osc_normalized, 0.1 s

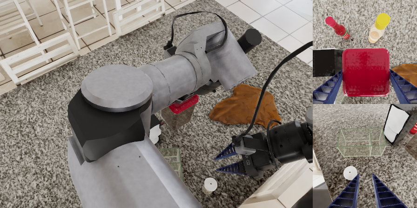R 216 -43 106, 38 66 -64, 86 -50 0, 30. L 427 -55 180, 42 0 -91, 1 -100 0, 91. Camera 121 230 770, 46 -30 -84, -55 -83 0

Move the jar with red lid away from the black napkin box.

[0.000, 0.000, 0.000, 0.000, 0.000, 0.000, 0.42, -0.010, 0.005, -0.102, 0.009, 0.007, -0.035, -0.50]
